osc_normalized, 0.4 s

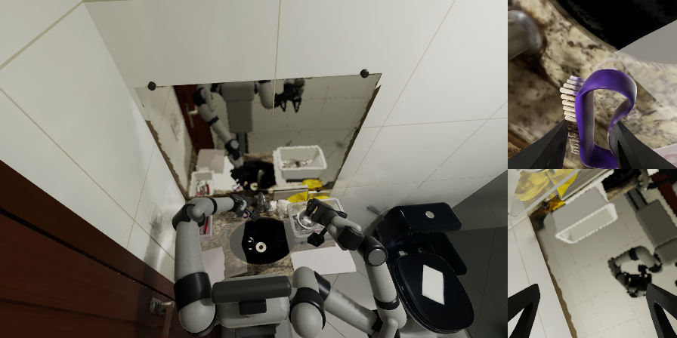R 278 -267 450, 78 -1 -62, 33 86 40, 89. L 480 33 98, 23 1 -97, -72 68 -17, 39. Camera -93 -5 1182, 62 -4 -79, -8 -100 -2

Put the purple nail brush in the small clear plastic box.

[0.000, 0.000, 0.000, 0.000, 0.000, 0.000, -0.98, -0.009, 0.010, 0.070, 0.000, 0.000, 0.000, 0.28]
